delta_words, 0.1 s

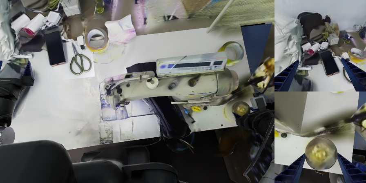R 457 904 56, -14 89 44, 96 0 29, 76. L -456 746 224, 2 26 97, 100 -2 -1, 103. Camera 973, 0 99 15, 100 0 0

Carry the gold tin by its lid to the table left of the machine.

R up 3 tipaway 0 close 19
